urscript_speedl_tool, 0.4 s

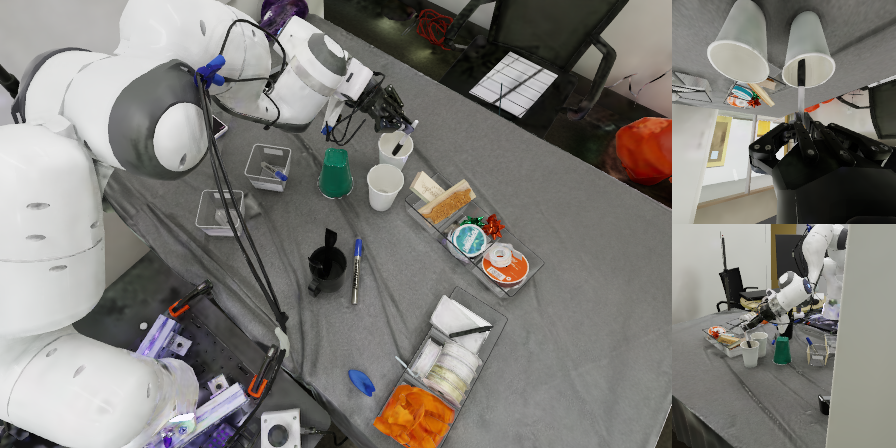R 167 706 616, 78 61 -16, 20 1 98, 9. Camera 894, 0 89 45, 100 0 0

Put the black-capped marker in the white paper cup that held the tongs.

speedl(in_tool([0.065, -0.001, 0.051, 0.00, 0.00, -0.02]), a=5)
rq_move(255)
